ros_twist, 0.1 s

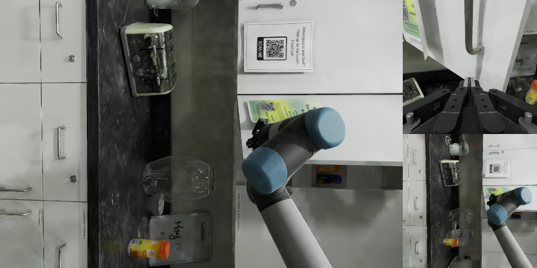R 576 34 486, 54 -77 -34, -82 -57 1, 1. Camera 112 557 396, 69 -72 -9, 7 -5 100

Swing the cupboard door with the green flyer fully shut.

twist: {linear: {x: -0.011, y: -0.115, z: 0.001}, angular: {x: 0.00, y: 0.00, z: 0.10}}
gripper: {position: 0.000}
